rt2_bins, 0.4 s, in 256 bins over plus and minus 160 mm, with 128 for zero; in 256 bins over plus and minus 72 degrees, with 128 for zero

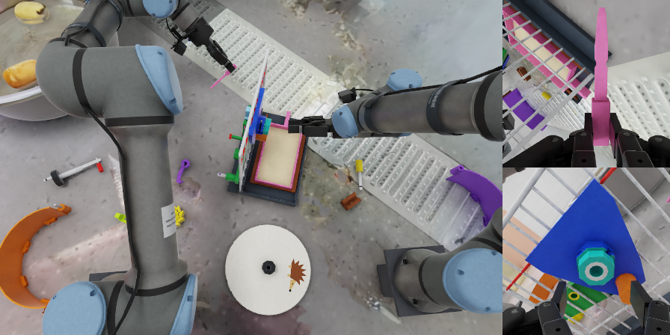R 432 -84 215, 12 98 -16, 66 -20 -73, 60. L 693 74 153, -46 -63 -63, 79 3 -61, 16. Camera 43 84 973, 34 -6 -94, -8 -100 3

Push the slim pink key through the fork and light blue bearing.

0 128 128 128 128 128 128 81 105 115 137 120 143 133 255
